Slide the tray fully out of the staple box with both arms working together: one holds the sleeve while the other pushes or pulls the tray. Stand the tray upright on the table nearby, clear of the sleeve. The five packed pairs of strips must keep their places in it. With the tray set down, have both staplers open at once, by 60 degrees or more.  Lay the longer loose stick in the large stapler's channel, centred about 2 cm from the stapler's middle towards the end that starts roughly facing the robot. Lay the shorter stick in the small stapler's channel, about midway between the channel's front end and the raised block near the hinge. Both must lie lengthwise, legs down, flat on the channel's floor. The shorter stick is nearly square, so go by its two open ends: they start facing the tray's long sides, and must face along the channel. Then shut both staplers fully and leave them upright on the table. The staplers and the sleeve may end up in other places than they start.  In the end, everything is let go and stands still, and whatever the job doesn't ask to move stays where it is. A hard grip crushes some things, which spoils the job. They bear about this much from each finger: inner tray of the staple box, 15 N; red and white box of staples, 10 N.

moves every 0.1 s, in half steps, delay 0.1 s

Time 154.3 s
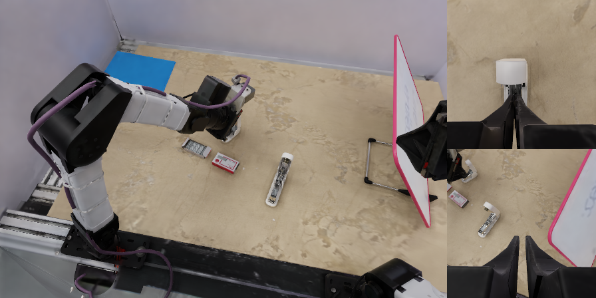C556 R570585317485542589599499517007 L506668381548571551572501430000

L518480521
L518480519505500495500
L510492510504500497500
L503504504502500500500
L502502502
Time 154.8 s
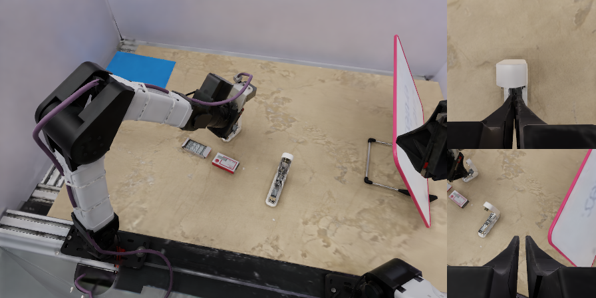C556 R570585317485542589599499517007 L507668381548572550572501430000

hold
L502500502
L504500501
L505498503
L505496503
L505494503
L505494503
L507482503
L507470503503500495500
L507464503
L507458503
L502460502502500498500
L500464498500500500500
L500462498
L500458498
L502452500
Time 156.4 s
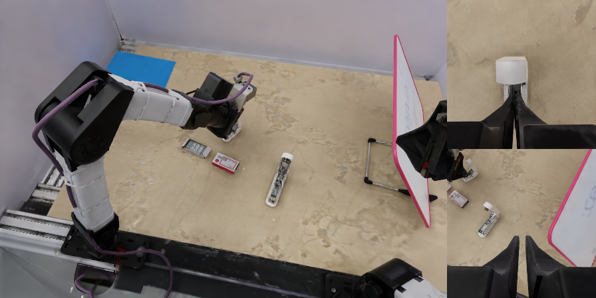C556 R570585317485542589599499517007 L506668381547573549572501430000

L504446501505500495500
L505446505507500495500
L510446508509500492500
L510446510509500492500
L512446512510500490500
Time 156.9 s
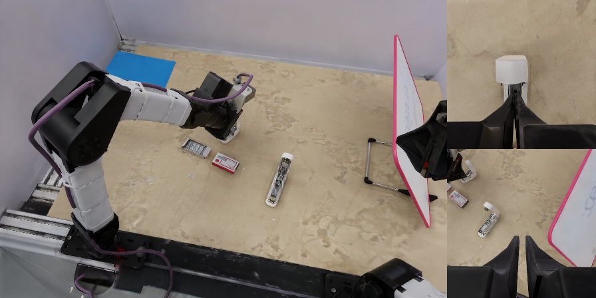C556 R570585317485542589599499517007 L505668379545575548572501430000

L512446512510500490500
L513446514510500490500
L513448514511500492500
L515454517510500490500
L518462519510500490500
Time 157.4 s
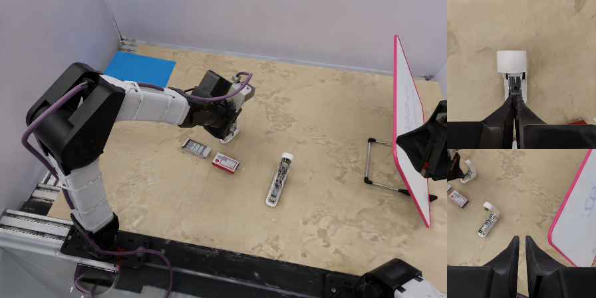C556 R570585317485542589599499517007 L504666379545575548572501430000

L517472517509500492500
L512484512505500495500
L510492508505500495500
L507494507
L505498503
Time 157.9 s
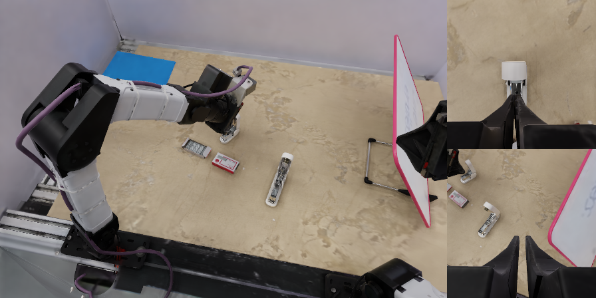C556 R570585317485542589599499517007 L506662381547572550572501430000

hold
hold
L497506496
L497506494
L497508494
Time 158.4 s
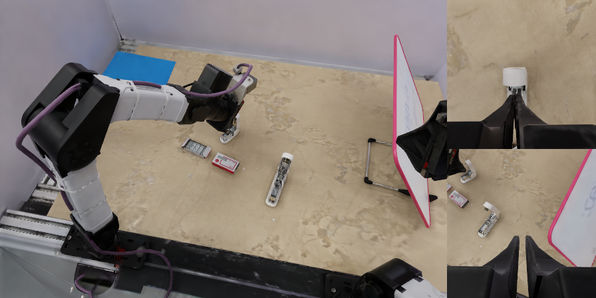C556 R570585317485542589599499517007 L507661382549571552572501430000

L497508494
L497508494
L495508495
L495506495
L497504496
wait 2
